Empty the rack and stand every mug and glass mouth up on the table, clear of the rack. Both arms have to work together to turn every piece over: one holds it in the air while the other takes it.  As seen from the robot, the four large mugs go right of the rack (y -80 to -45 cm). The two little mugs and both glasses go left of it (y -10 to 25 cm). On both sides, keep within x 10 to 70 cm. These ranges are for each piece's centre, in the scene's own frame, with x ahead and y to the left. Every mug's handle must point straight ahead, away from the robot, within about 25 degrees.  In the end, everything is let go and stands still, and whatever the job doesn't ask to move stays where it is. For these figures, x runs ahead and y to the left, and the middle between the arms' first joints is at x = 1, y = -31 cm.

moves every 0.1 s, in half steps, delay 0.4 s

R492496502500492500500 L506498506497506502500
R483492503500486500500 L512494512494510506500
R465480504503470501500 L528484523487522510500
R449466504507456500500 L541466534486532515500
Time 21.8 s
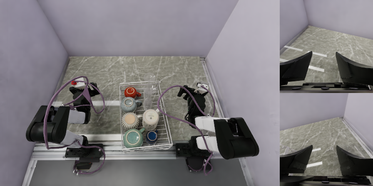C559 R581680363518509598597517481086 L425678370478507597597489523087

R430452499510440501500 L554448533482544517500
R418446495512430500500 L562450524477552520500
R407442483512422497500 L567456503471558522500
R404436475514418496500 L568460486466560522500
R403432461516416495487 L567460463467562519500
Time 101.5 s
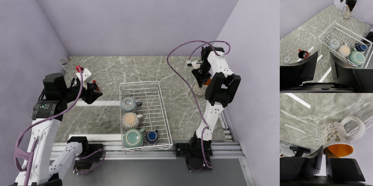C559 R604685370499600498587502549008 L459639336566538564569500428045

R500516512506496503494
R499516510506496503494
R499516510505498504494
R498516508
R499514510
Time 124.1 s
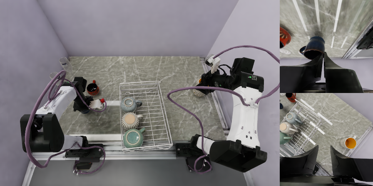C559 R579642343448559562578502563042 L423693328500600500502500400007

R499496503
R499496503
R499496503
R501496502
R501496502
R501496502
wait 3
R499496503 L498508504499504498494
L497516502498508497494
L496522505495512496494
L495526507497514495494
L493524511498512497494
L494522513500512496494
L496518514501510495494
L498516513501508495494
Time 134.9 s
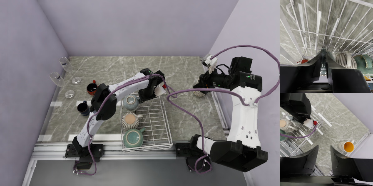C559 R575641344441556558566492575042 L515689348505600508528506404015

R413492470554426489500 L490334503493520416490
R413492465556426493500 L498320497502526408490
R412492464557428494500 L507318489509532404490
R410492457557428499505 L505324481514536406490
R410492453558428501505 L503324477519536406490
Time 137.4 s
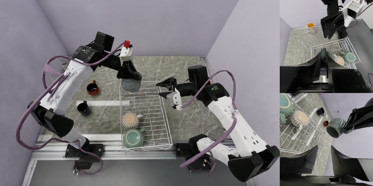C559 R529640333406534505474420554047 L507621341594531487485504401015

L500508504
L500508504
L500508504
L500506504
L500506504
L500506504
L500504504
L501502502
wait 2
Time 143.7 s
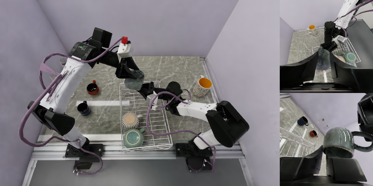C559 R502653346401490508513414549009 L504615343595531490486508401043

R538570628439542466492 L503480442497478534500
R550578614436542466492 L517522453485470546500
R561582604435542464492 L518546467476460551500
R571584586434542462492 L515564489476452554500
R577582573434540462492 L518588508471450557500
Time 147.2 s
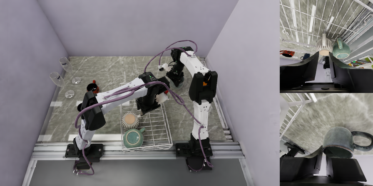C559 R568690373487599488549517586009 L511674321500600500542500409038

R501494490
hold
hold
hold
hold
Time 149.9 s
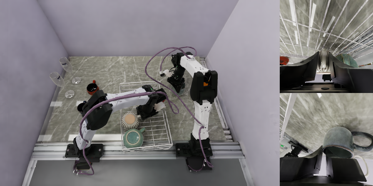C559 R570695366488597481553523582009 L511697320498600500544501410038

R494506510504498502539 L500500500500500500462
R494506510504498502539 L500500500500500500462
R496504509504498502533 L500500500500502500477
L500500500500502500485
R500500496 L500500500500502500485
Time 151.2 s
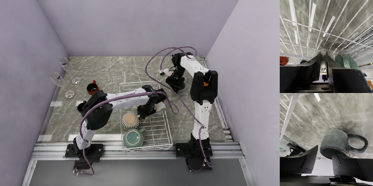C559 R569696368485598484552521582046 L511697321497600500544501410016

R459352501555474542500 L524382530488508460490
R439374491559464549500 L517388534483510443490
R426406485560456551500 L508390537485516430490
R420422489564452553500 L516366539492522414490
R416420491570450552500 L523336535506528404490
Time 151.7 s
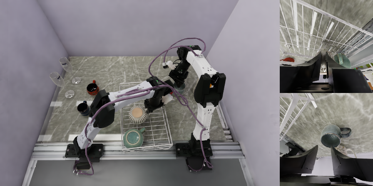C559 R568674371472596505545508589046 L524683329513599501543495410016

R414412492574450552500 L530322531516532396490
R416408484579448551500 L524320525523536396490
R418406478582448549500 L519322524528540398490
R421412468583446547500 L508320521538542402490
R422412462584444544500 L499314514545542402490
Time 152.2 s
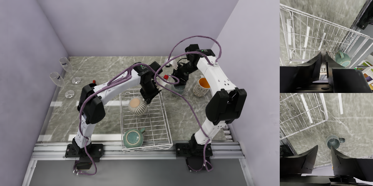C559 R559665364445581521523491597046 L522669338545589494533477408016

R423414452584444541500 L488310503553544404490
R425418442586442540500 L482304492558546406490
R426426429585442538500 L478314483562544415490
R431428422586442536500 L477328476561542423490
R434438418585444534500 L481356472554538438490
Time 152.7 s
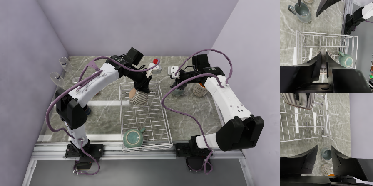C559 R548655355420552530503454589046 L519649343579561494508480402016

R438446414584444532500 L486376471548532447490
R438458434571454526500 L493398476539526459490
R439464455558464520500 L496416477530520468490
R444470484540476514500 L498422480527516475490
R453478502527488510500 L496426481524514477490
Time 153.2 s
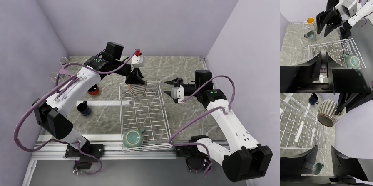C559 R538650340405524519492420560046 L514631343594533492490503401016

R469482511516496507500 L496428481523512480490
R482488513507500505500 L496428481523512480490
R494492513 L495432484521510481490
R497496511 L497442488518508483490
R497498511 L499462494512506488490
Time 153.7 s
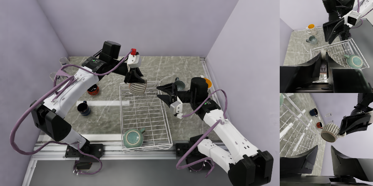C559 R528647335401513506490408538046 L514629342595529489487508401016

R496500509 L503482501506502494490
R498502508 L503500505
R499502505 L502510508
L501512506496498505490
L501512506496498505490
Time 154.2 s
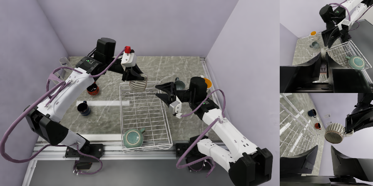C559 R527646336401511506492407536046 L513619339597520487483519403016

L501512506496498505490
L501516506494498506490
L501520506494498506490
L500518504494498506490
L499510503
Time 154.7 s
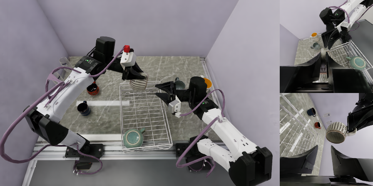C559 R527646336401511507492407536046 L513617339597519487483521404016

L499504503
hold
hold
hold
hold
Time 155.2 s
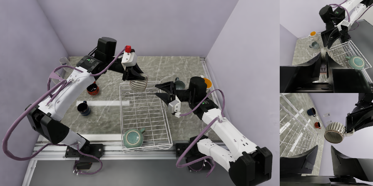C559 R527646336401511508492407536046 L513620339597521486482517403016

hold
hold
hold
R489484509507500505500
R478466518515502510500
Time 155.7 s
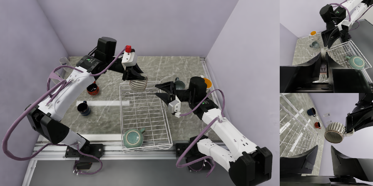C559 R527646336401511508492407536046 L513620340597522487483518403016

R460478526514502513500
R450494534510502513500
R437512535503500510500
R430514534501500509500
R433500528504502507500
R442488524507502508500
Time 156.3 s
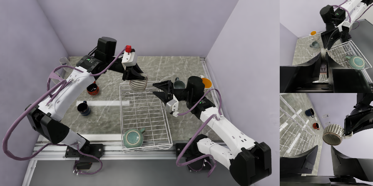C559 R520648339400508505494406534046 L513620340597522487483518403016

R459476524508504507500
R466468525510504508500
R478464522508504507500
R487462517508504507500
R493462516508504507500 L501496497
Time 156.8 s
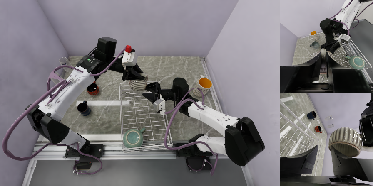C559 R509655340400509501492408538047 L513620340597522487483518403016

R495462515508504507500 L501498497
R495462515508504507500
R494462513507504508500
R495466512506502506460
R497478506505502504460
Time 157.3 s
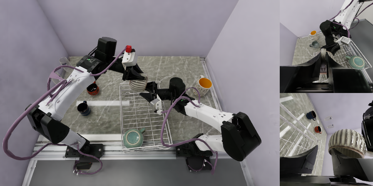C559 R507655341400509501492408537047 L513620340597522487483517403016

R499490503503500501466
R500498500503500501491
R501498497503498501492
R502498499503500501492
hold
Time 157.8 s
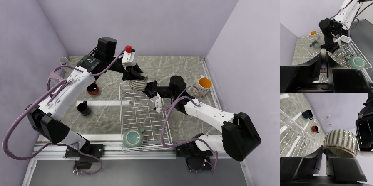C559 R506651343400506503495407536010 L513620340597522487483518403016

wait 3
L499498498501500497528
L499498498501500497528
L499500498502500499526
L496512493493500504500
L497524495488500507500
L497526495486500508500
L498526497488500507500
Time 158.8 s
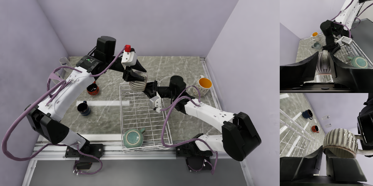C559 R506651344400506504495407536009 L513617340597519488484524404043

R515508498 L494516497490500506500
R531518498 L487504498491500505500
R560514516502508499492 L477486500
R584496537504518500492 L469470502
R597456564504532500492 L458450504
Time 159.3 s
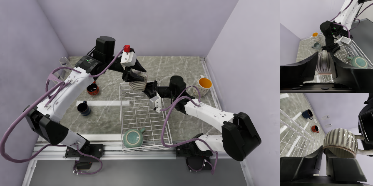C559 R506652343400507504495407536009 L513618339597520488483521404043

R598438577501542495492 L453442502
R599436581492548491492 L468454481492496510500
R601432589488556488492 L488468463479490519500
R614440584484560484492 L510498450467486531500
R623454576478564483492 L522520450460478539500
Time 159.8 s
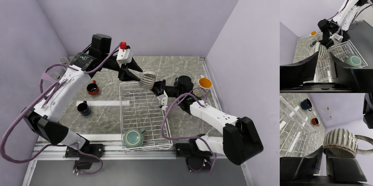C559 R523652353403510521499408538009 L506611339597521489485518403043

R630468561473564481492 L524540458457472546500
R635478549468564481492 L521552469457466549500
R639488532465564479492 L518558476459464549500
R642492521464564477492 L517562478462462550500
R642502505461562477492 L516564479466460550500
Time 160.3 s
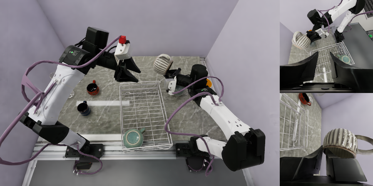C559 R542643366416520550506411545009 L508608328594531487486502401043

R642514493456560477492 L515564482469460550500
R639530481450558478492 L513566483474460550500
R638540470446556478492 L513568486476460551500
R632550456441552479492 L510572485482458552500
R627552444441550479492 L509572483486458552500
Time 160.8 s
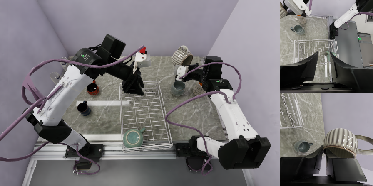C559 R570642369447545572516422560009 L514620319582557490506474404043

R617554431437546479492 L507574484491460552500
R611558421435542480492 L505578485494460552500
R602562413430538483492 L502586487496460553500
R594566403428536484492 L499592487500460556500
R580572395424530489492 L494598485504462558500
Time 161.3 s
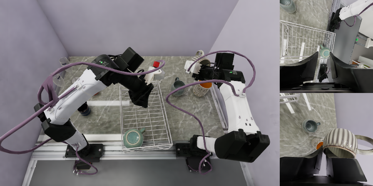C559 R591650363474571565529441575009 L516632311565576492528466410043

R570576390422526490492 L490598487508464558500
R554580383419522496492 L487600489513466555500
R542584378418518499492 L483598491517468553500
R523592373420514505492 L482590497518474547500
R506602364420510510492 L484582500520478542500
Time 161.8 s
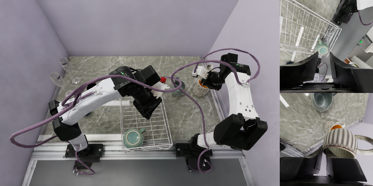C559 R607663348491594534542473587009 L517648304539592497552475419043

R492600375428506512492 L487572510518482531500
R486590392442504511492 L490564515517486520500
R489566425460502507492 L495550519516492512500
R495550447474502503492 L504538523516494504500
R499526463482502501492 L510520522516498500500
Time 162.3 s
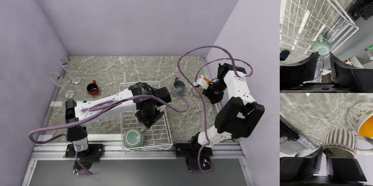C559 R612681333490599495549509587009 L514665299513599502566493425043

R501512467484502500492 L512510521515498498500
R499502463482502501492 L511504519513498499500
R497500460480502502492 L506504518512498500500
R495500456479502503492 L505502516512500500500
R496498454477502504492 L503502517512500500500
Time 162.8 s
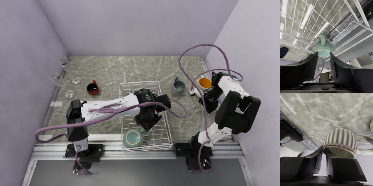C559 R611691328488598487549517586009 L513672299508600504568498427043

R495498456477502504492 L504502514510500501500
R493496460479502503492 L502502511508500502500
R491494468483502503492 L501502506
R491494477489502502492
R494496485494502501492
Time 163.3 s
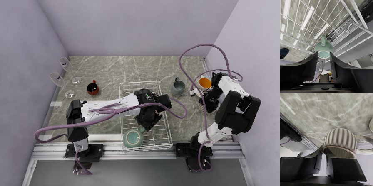C559 R611691327488598485549519585009 L514672301508599508569500427043

R496498493
R496498498
hold
hold
hold
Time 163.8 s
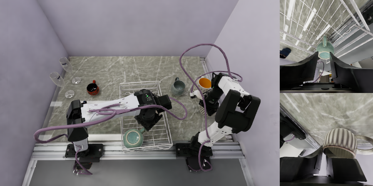C559 R610691323487597478549525583009 L513672302507599510569503427043

hold
hold
hold
R502498503
hold
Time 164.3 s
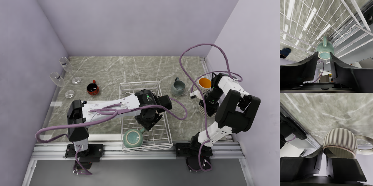C559 R610691323487597478550526583009 L514673302507599510569503427043

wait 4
R502506503501498502492 L499512498
R502516503502500503492 L499522498
R502522503 L499550498497498499500
R501526502 L496576498
R502526503503500505492 L497588499
R500526504503500505492 L503586501
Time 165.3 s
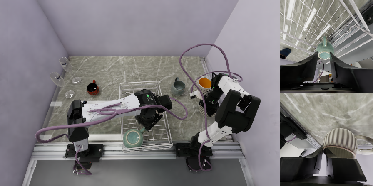C559 R610691323487597478550526583009 L514673302508599511569502427043

R501524506501500506492 L509572504500500493500
R499524505501500506492 L509564504501500495500
R499524505501498506492 L508550502
R498526504500498507492 L505544501
R496526505500498507492 L500534500
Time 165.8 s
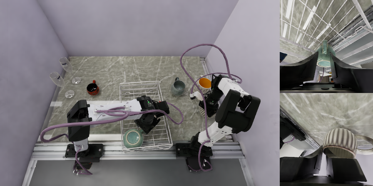C559 R611693323487597479551524583009 L513688301506599510569503428043

R496526505500500507492 L498522501
R496522505500500507492 L495516499
R495520503499500505492 L492514498
R495516503499500505492 L489514497
R495516503499500505492 L489514497
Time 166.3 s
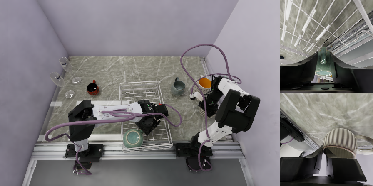C559 R611695323487597480550524583009 L515692302508599510569502428043

R497516502499500505492 L489512497
R497516502499500505492 L495506499
R496514500
R497508502
hold
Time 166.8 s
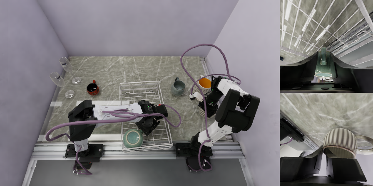C559 R611696323487597480550524583009 L514694301507599510569502428043

hold
hold
R498500501501500502539 L500500500500500500460
R498500501501500502539 L500500500500500500460
R498500501501500502533 L500500500500500500470
L500500500500500500484
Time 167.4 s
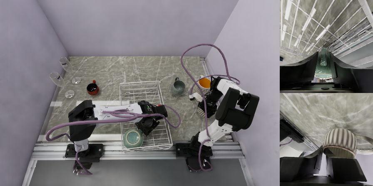C559 R611697323485597479550526583009 L513694301507599510569502428043

L500500500500500500484
L500500500500500500484
hold
R505484504 L504486507
R507466508 L508474514
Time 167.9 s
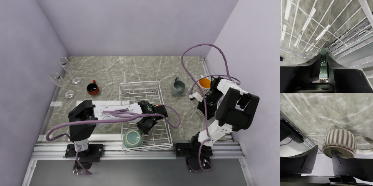C559 R611698323484597480550526583047 L514694301507599510569502428017

R513428518 L516446528
R519392524 L524418541
R496378537505510509500 L536400562497496483490
R470378540508522518500 L542396573492492470490
R427400545511536535500 L544412576489492453490
R397418549513548546500 L553424575486492441490
R373430553512552556500 L561424573490496427490
R361430560513554562500 L572406576496500414490
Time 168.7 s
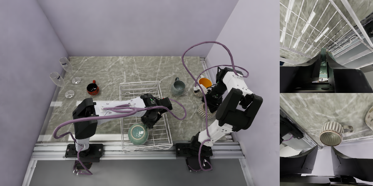C559 R613681333484598488552519584047 L522684310516598512571497430017

R357420565512552567500 L569380578505504405490
R355412566509552571500 L565352580513508400490
R352400561506546573500 L556328581523512396490
R350394557500542576500 L546316579529516395490
R352386552499536577500 L529310573536520398490
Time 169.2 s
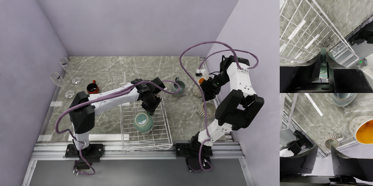C559 R596669343457590508566526570047 L527679327543590508573471439017

R353378546497530578500 L513304566544524400490
R354376536493522576500 L495296554553526404490
R356370526491514575500 L481288543561530406490
R355376510488506567500 L462284527570534413490
R356386496487500561500 L450282513577536418490
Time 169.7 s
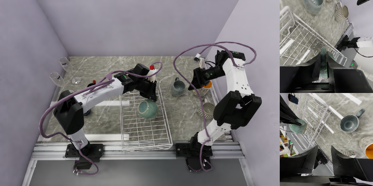C559 R572655351428567520565555552047 L529663343578561515555446436017

R360418482485494550500 L435294496585536427490
R365448475482492541500 L425306479591536433490
R387472480488494528500 L426328464589534446490
R405482488494496517500 L430346455588532456490
R433480497503500512500 L445368453578528466490
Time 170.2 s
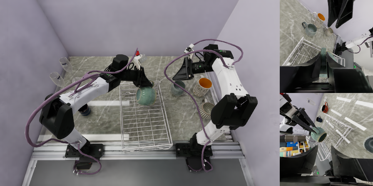C559 R544641352410540516543581540047 L519640353597519518525450417017

R450478501508502509500 L455388455568522474490
R470478504511504507500 L469408463553516480490
R481476504514504504500 L478424471542510485490
R489476504514502504500 L485432479534506487490
R492478502514502501500 L488438484530502487490
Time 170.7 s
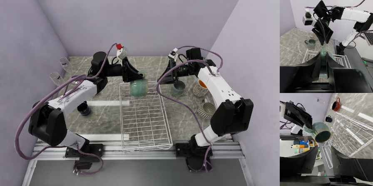C559 R530642349406534509535588532047 L509627350600498508507472404017

R491480501513500502500 L487440486528500488490
R493480500513500502500 L488442488526498489490
R493484500512500500500 L488446488522498490490
R495490499507500500500 L492456493518498492490
R498496501 L496474498511498496490
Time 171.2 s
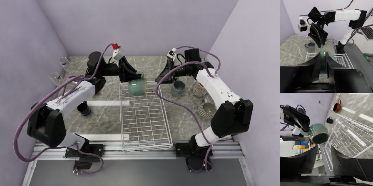C559 R528641350406532511534588532047 L508624347600494502501480402017

L500490504
R501504502 L502500508
R501504502 L501500506
R501504502 L501500506
R501504502 L501500506
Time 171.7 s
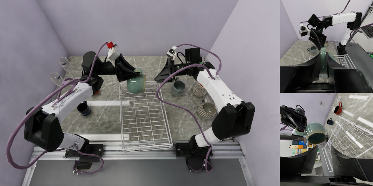C559 R527639350406531512533587537047 L506618345599490501500491400017

R500504500 L501502506
R500504500 L501504506
R500504500 L501506506
R500504500 L501506506
R500504500 L501506506
R500504500 L501504506
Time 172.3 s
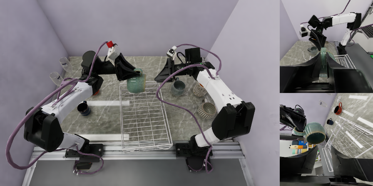C559 R527639350406531512533587537047 L506617345599490501500491400017

L500504504
L500504504
L502502503
hold
hold
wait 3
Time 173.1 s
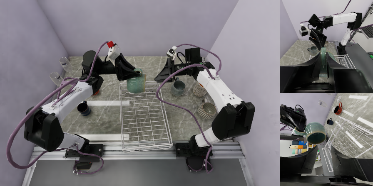C559 R527639350406531512533587537047 L506617345600490502501490401017

R490494511505504504500
R479486519510506508500
R466486517510508513500
R457482509515510517500
R453494495513510518500
R452498486513512518500
